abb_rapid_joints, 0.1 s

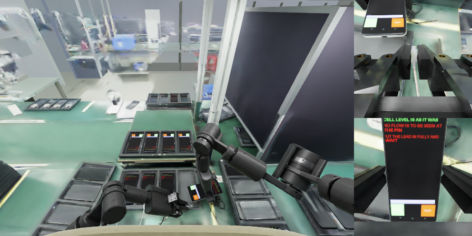R joints -37 95 33 -70 33 110 130, 450 -137 58, 6 -16 -99, -97 -26 -1, 73. L joints -89 -97 146 -112 -13 76 22, 375 -35 64, 13 -69 -71, -98 -20 1, 9. Torso joints 93. Base. Camera 113 0 753, 80 0 -61, 0 -100 0
T_ROB_R: MoveAbsJ [-37.4,95.4,32.5,-70.2,33.2,109.9,130.4], vmax, fine, tool0;
T_ROB_R: g_MoveTo 73.5;
T_ROB_L: MoveAbsJ [-88.9,-96.9,146.1,-111.8,-12.9,75.7,22.4], vmax, fine, tool0;
T_ROB_L: g_MoveTo 9.0;
Set_torso [93.0];
Set_base [0.0,0.0,0.0];

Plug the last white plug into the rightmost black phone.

T_ROB_R: g_MoveTo 62.6;
T_ROB_L: MoveAbsJ [-92.6,-95.8,143.6,-111.4,-14.0,74.7,19.3], vmax, fine, tool0;
T_ROB_L: g_MoveTo 2.5;
